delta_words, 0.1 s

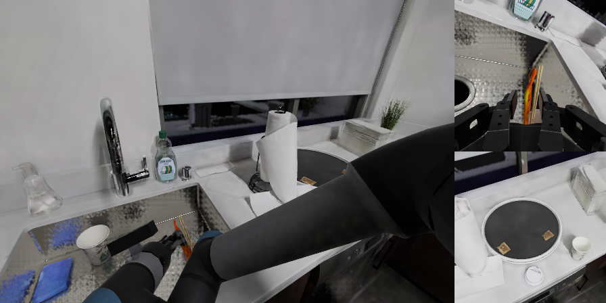R -139 437 359, 4 47 88, 87 -45 20, 30. Camera 465, 2 42 91, 100 -4 0

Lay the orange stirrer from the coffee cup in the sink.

R right 1 down 14 away 21 tipaway 1 cw 4 tipleft 3 open 1
